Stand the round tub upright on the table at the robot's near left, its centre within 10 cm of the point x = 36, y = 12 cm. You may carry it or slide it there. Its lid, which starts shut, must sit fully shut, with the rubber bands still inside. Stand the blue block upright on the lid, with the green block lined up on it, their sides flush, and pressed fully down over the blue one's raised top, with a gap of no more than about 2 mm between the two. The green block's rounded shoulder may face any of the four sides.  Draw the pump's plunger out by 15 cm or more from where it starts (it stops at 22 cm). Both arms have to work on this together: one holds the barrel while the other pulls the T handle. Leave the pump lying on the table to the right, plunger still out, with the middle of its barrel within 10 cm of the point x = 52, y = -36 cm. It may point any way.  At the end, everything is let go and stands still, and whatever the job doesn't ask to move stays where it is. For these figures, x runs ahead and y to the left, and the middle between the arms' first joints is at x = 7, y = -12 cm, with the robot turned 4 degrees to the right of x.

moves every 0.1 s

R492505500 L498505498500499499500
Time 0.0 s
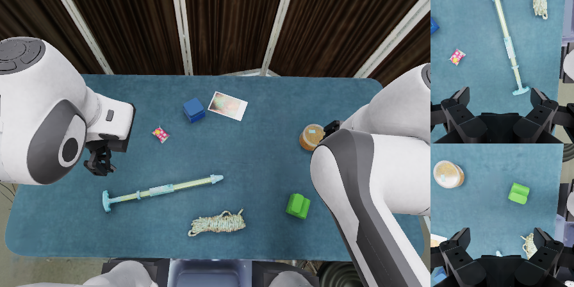C570 R563642287498600501493501400085e554560168 L439644296500600499491499400085e430559179

R483509500500499500500 L496510497500498497500
R460522500500497500500 L490524492500496493500
R439535499500496500500 L485537487500494490500
R424546498499495500500 L482547483500493487500
R419551496499495500500 L481550480500493485500
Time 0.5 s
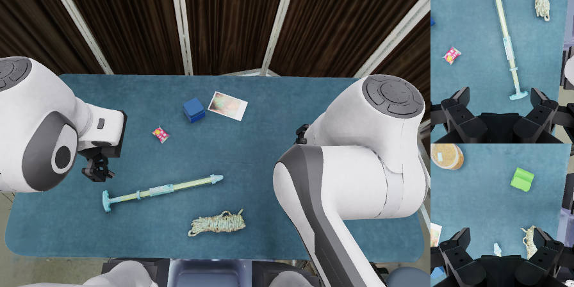C570 R549647288499600502498502400085e555560169 L435651295505600498496499400085e428559179

R420553497498495500500 L482550480501493485500
R422552498498496500500 L482548480502493485500
R423551499498496501500 L483548481502493485500
R422551499497496501500 L484548482502493485500
R422552499497496501500 L483548483502493485500
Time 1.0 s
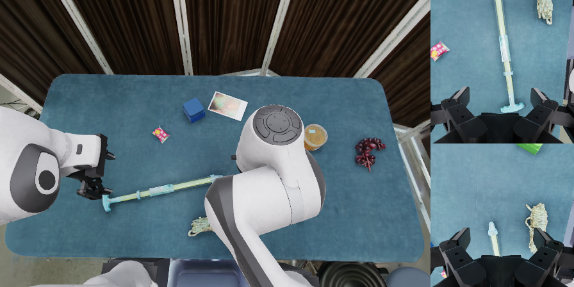C570 R520664287500600503506503400085e554555180 L428668288522597500506499400085e426559179

R420551499497496501500 L483549483502493485500
R418550501496496501500 L481551484502493486500
R416549502496496501500 L480552484502493486500
R416550503496496501500 L480551484501494487500
R417551504496495500500 L481549484501494489500
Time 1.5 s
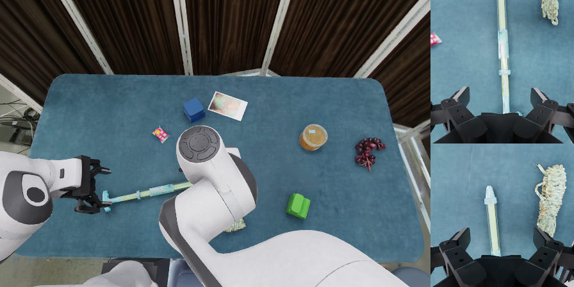C570 R492680286500600503514503401085e547552203 L421684282540591507515501401085e422557185

R420550504496495500500 L484542487500495491500
R423548503496496500500 L487537490500496493500
R434542504496497501500 L491528493499498495500
R443537503497497501500 L492521496
R459528504 L493513499
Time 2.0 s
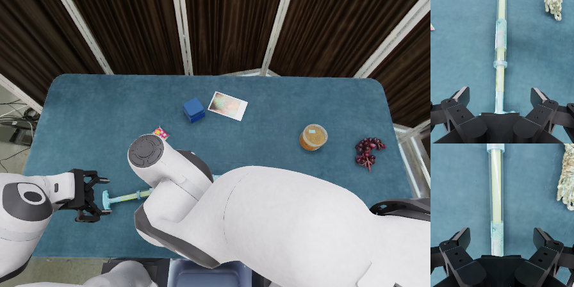C570 R465695286500600500521500402085e538558231 L417696278549587511522500402085e417554198

R472521505 L494508501
R484513505 L496506501
R492508505 L497505501
R496506504 L498505500
R498505503 L498505499
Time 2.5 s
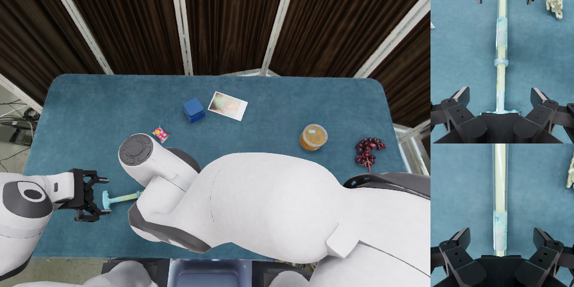C570 R460698287499600499521499402085e535561237 L416697278549587511521500402085e416554201

R499506502 L498505499
R498506501 L498503500e503498509
R498505501
R498503501
R499501501
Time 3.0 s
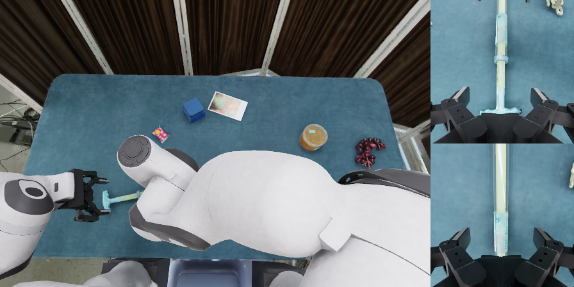C570 R459699287500600500521500402085e535562238 L416698278549587510521499402085e416553204

R500500501 L502498500
L501498499
L501498499
L500499499
L501499499
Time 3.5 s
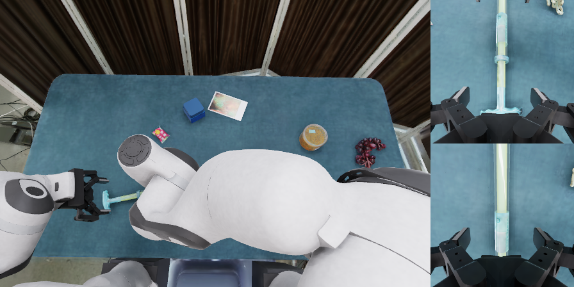C570 R459699287500600500521500402085e534562239 L415698278548587510521500402085e417553204

L502499499
L502499499
L502499499
L503499499
R501503500500500500470 L503503499501500499470
R501506500500500500470 L502506499501500499470
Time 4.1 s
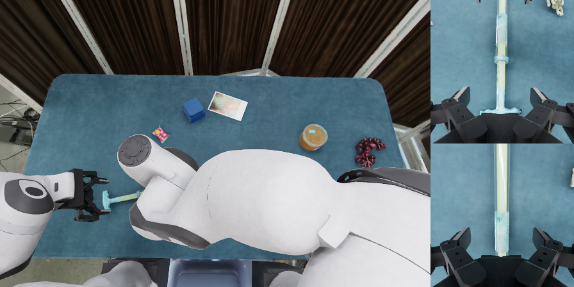C570 R459699287500600500521500402084e534562239 L416698278549587510521499402084e417553204

R501517500500500500471 L502517499501500500471
R501527499500500500486 L500527499500501500486
R500535498 L497535498
R500538496 L493540497497502504500
R499534496 L488537497496503506500
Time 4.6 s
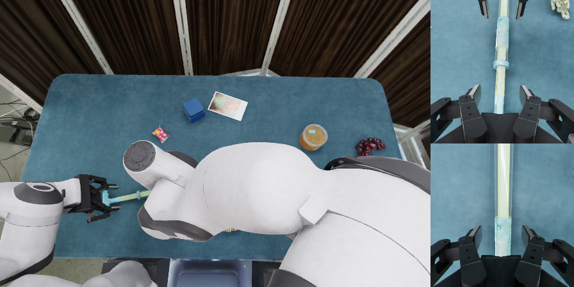C570 R460707288500600501521501402055e532565243 L420705278553583515524502403055e417553216

R499528498 L486533499495503507500
R498519500 L485525500496503506500
R497512502 L488518501497503504500
R496506502 L491511502498502502500
R496503502 L493506503
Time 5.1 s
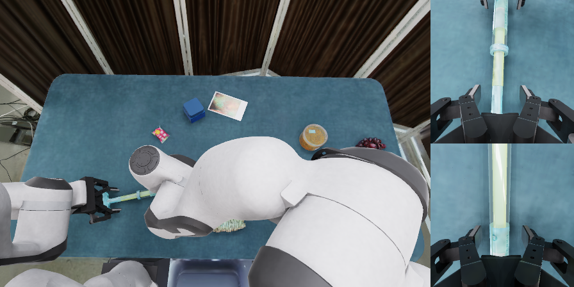C570 R460713287500600500521500402055e530568247 L417712277550586512523500403055e423554233

R496502502 L495503503
R497502502 L497502503
R497502502 L497502503
R498503502 L497502503
R498503501 L497502502
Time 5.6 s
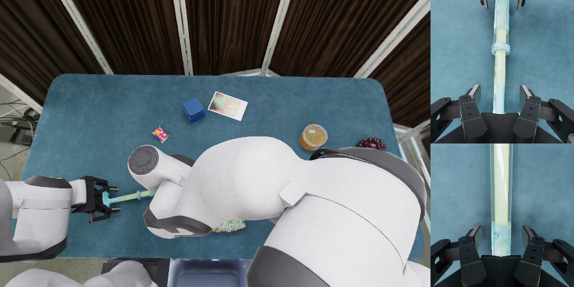C570 R460714287500600500521500402055e530568247 L417712278550586512522501402055e423554234

R499502500 L497502501
L498502500
L498501499
hold
hold
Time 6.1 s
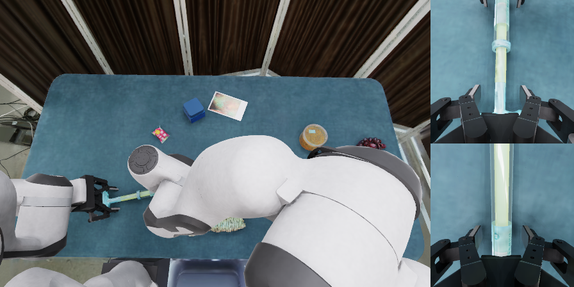C570 R459714287500600500521500402055e529569248 L416713278549587510521500402055e424555236

hold
hold
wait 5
R500499500500500500460 L501499500500500500460
R500499500500500500460 L501499500500500500460
R500499500500500500460 L501499500500500500460
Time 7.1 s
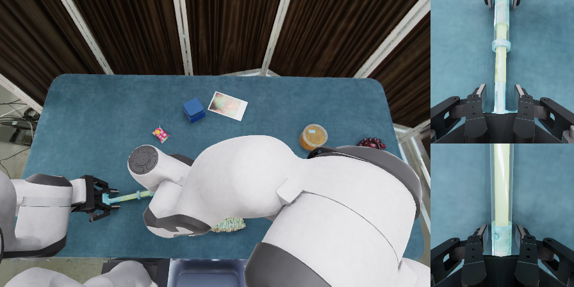C570 R459714287500600500521500402032e529569248 L416713278549587510521500402033e424555236

R500499500500500500461 L501499500500500500460
R500499500500500500476 L501499500500500500475
R500499500500500500475 L501499500500500500485
R500499500500500500475 L501499500500500500485
L501499500500500500485
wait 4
R500490500 L501490500
R500482500 L501482500
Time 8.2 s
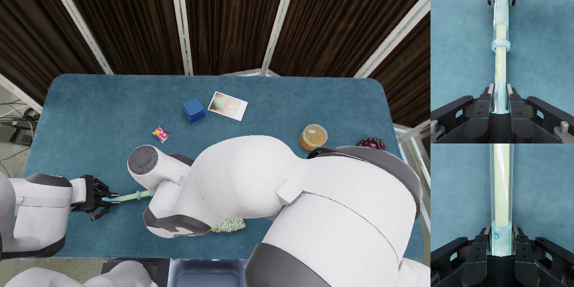C570 R459714287500600500521500402025e529568247 L415712278549587509520498402015e423555234

R501476500 L498476500
R503472500 L497474498503499499490
R504475499 L491478495504498499490
R506480499 L485483492503498498490
R508489498 L475491490502498499490
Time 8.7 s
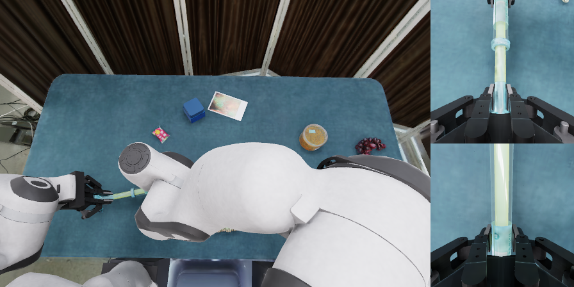C570 R457706288499600503521503402025e531565243 L412705278548587510520500402015e416553217

R511495498497499499490 L468497488
R512499497497500499490 L459500486
R512500497496501499490 L452501485
R512501497496501499490 L444502484
R513502497496501499490 L438504482
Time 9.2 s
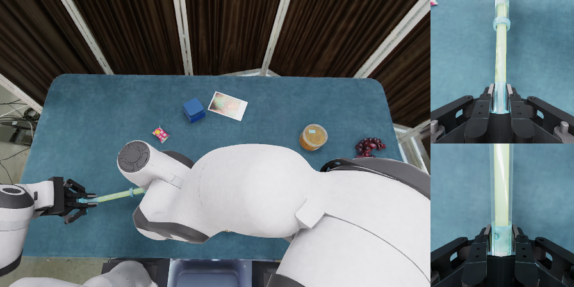C570 R457705288499600502522502402025e532565242 L400703275549586514522503403015e414553216

R512503497497501499490 L436505481497502501490
R510503496 L437506482496502501490
R506501496 L443506484496501501490
R502499497 L448507486496501501490
R500498499 L455507488497501501490
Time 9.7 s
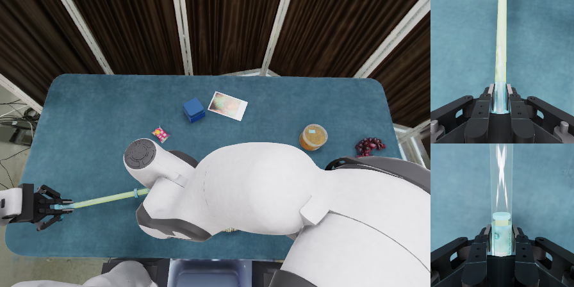C570 R460706287500600499520499402025e533564243 L383702271550586513521502402015e415554227

R499498500 L460507490497500501490
R498498501 L467507491497500501490
R498498501 L473507493
R498498501 L480507495
R498498501 L485508497
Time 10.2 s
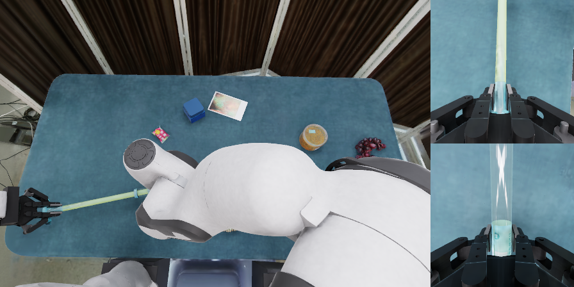C570 R460705287500600499520499402025e533564242 L375702269549586512521502402015e415556235

R498499501 L488508497
R498499501 L489508497
R498499501 L490508497
L490508497
L490508497
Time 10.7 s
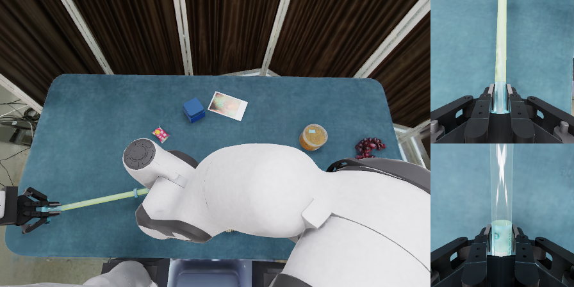C570 R460705287500600500520500402025e533564242 L374702269550586513521502402015e415556237

L491508496497500501490
L493507496497500501490
R499502500 L496506496
R499502500 L499503497
R499502500 L501501497e498499496
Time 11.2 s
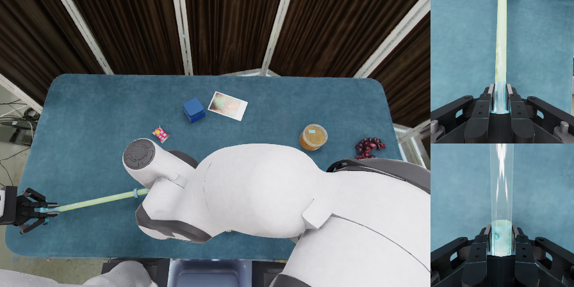C570 R460705287500600500521500402025e533564242 L372704269549587510521499402015e415558242

L502499498
L502498499
L502498499
L502497500
L503497500
L503497500
L503497500
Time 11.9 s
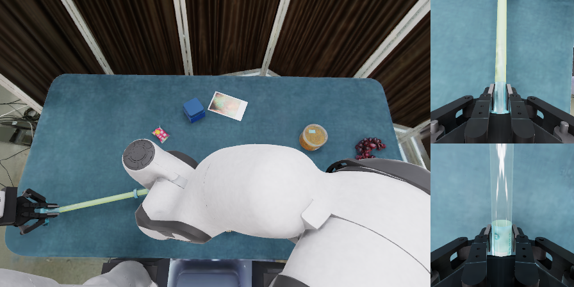C570 R460705287500600500521500402025e533564242 L372705268549587510521499402015e415559243

L503497500
L503497501
L503498501
L504499500
L504499500500500500540
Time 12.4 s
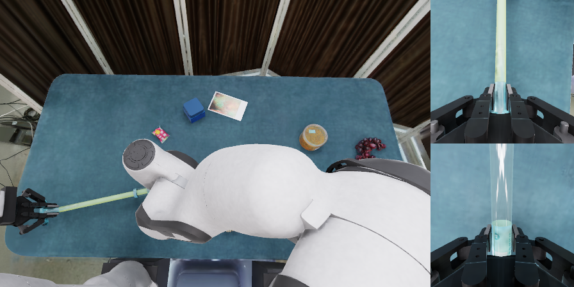C570 R460705287500600500521500402025e533564242 L372704268548587510521500402015e415558241

L503500500500500499540
L503500500500500499540
L501500501500499500530
R498500499 L500500501500499500519
R498499499 L499500501500499500507
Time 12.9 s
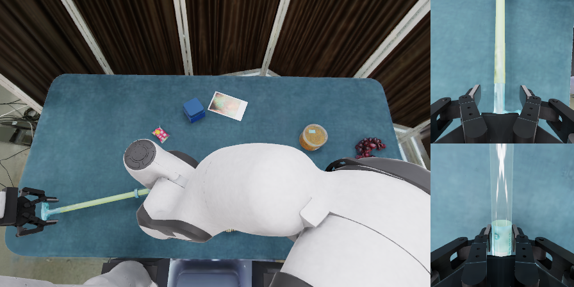C570 R460706287500600500521500402025e533564242 L372704268549587510520500402055e415558240

R498498500
R498498500
R498498500
R498498500
R498498500
R498498500
R498498500
R499499500 L499492501
L499484501
L500472501
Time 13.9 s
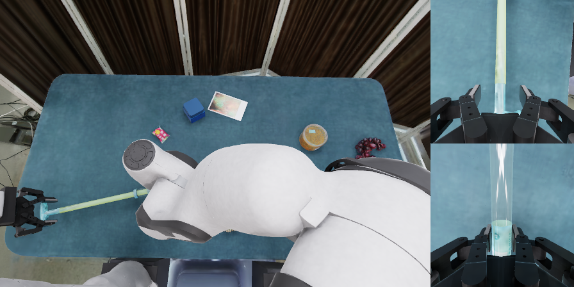C570 R460705287500600500521500402025e533564242 L372703267548587509522498402055e415557236

L501462502
L503454504
L506451506505500498500
L509451505506500498500
L509453502505500498500
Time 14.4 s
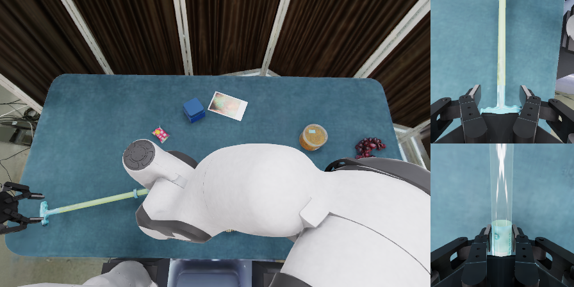C570 R459705287500600500521500402025e533564242 L370688268548587509522498402055e413553212

R510499501 L508463499503500499500
R519499502500502500490 L507472498
R546498505500504500490 L506485497
R572498506500506500490 L505495495
R591496506500506500490 L504500494498502500500
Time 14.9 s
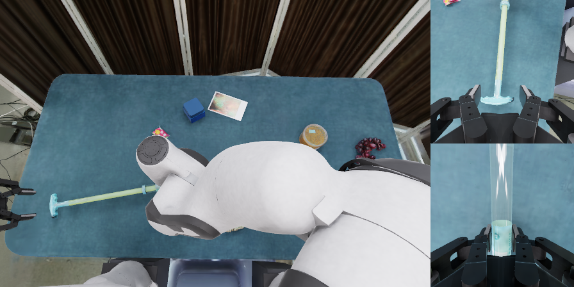C570 R466706289500600499517499401025e535563242 L371679270548586514523502403055e415555197

R601494505501506500490 L504502493497503500500
R603492503501507500490 L503502493497502500500
R601492502502507499490 L503501493497502500500
R597492508502507499490 L502501494
R593493514502506500490 L501501496
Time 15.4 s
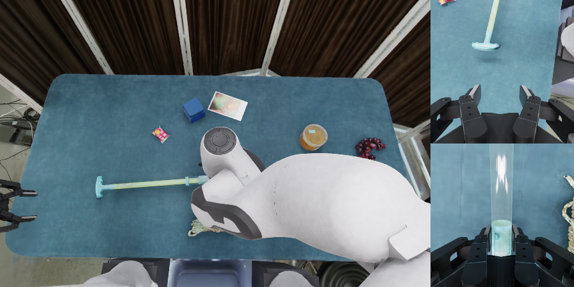C570 R505705294500600499506499400025e546557233 L372679269549587511522500402055e415555197

R585494528501506500490 L500500498
R579495540501506501490
R564501543501507501490
R551506543500507501490
R530519531499504501490
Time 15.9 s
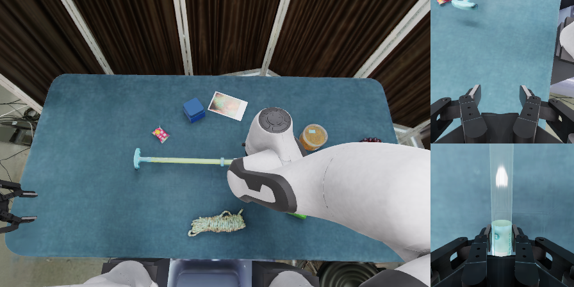C570 R532703308500600501495501400025e553556233 L372679268549587511521500402055e415555197

R515532521
R505535511
R501533505
R500524503
R500515503
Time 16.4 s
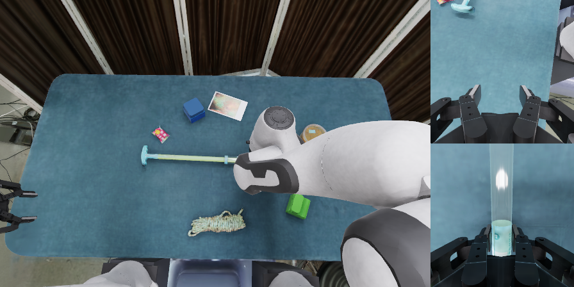C570 R535712311499600499495499400025e555560243 L372679268549587511521500402055e415555197

R500508504
R501504504
R501503504
R501503503
R501504502
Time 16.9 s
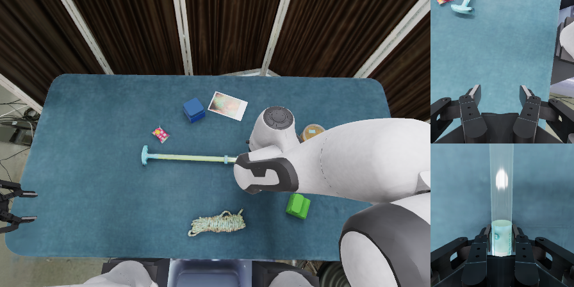C570 R535713312499600499495499400025e555561244 L372679268549587511521500402055e415555197

R500504502
R500504501
R499503501
hold
hold
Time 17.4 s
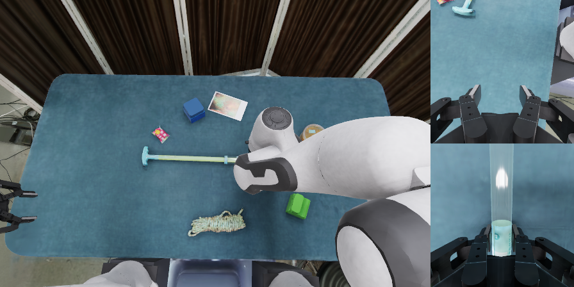C570 R535714312500600500495500400025e554562245 L372679268549587511521500402055e415555197

hold
hold
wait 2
R501499499500500500540 L500500500500500500530
R501499499500500500540 L500500500500500500530
R501499499500500500540 L500501500500500500529
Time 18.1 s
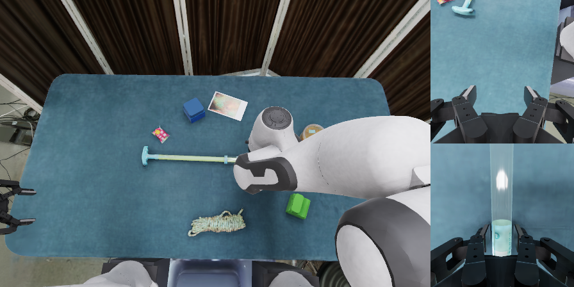C570 R535714312500600500495500400039e554562245 L372679268549587511522500402073e415555197

R501499499500500500540 L500501500500500500518
R501499499500500500539 L500501500500500500506
R501499499500500500528
R501499499500500500516
hold
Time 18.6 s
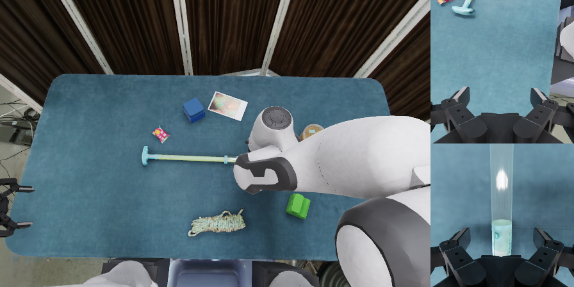C570 R535714312500600500495500400085e554562245 L372679268549587511522500402085e415555197

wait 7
R501492499 L507502506
R501484499 L514503512500499502500
R502470499 L533506530499497504500
R502458498 L550509546499496507500
R508457498499498504500 L563510557500495508500
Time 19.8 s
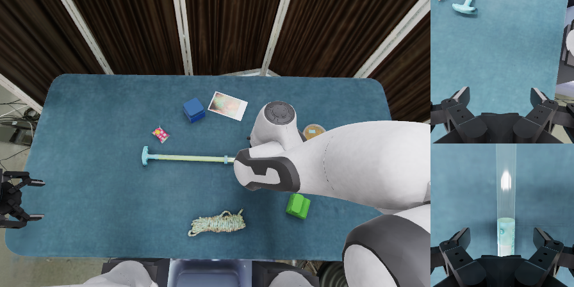C570 R536707314500600501495501400085e555559240 L379682275544589508523497403085e416554199

R514461500499496507500 L569508561501494508500
R525474502499494511500 L566506557502493507500
R532486504499493514500 L561504552502493506500
R539495507498492516500 L557503550502493506500
R541500510497492517500 L555505550502493506500
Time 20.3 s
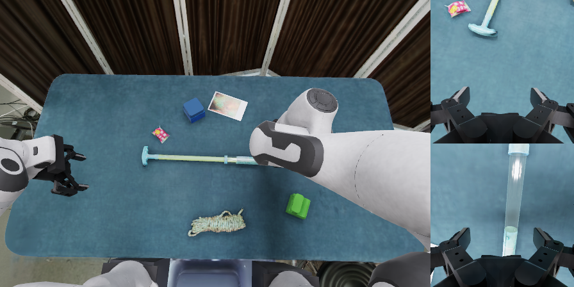C570 R548698316487599501502501400085e558556232 L404685295535593509529498404085e418553205

R544500517497491519500 L557508552500493507500
R546500525497491521500 L558513554499493508500
R548502531497491523500 L559516557497493509500
R550505534496491525500 L559517561496493510500
R550507536496491525500 L558517564496493510500
